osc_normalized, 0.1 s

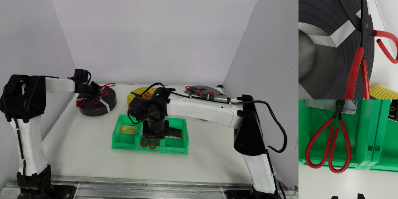R 196 -19 135, 20 -3 -98, 2 -100 3, 17. L 537 322 98, 65 -30 -70, 50 -52 69, 8. Camera -170 7 662, 76 1 -65, 2 -100 1

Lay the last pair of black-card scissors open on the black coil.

[0.000, 0.000, 0.000, 0.000, 0.000, 0.000, 0.66, 0.001, 0.000, 0.004, -0.005, -0.006, 0.001, 1.00]
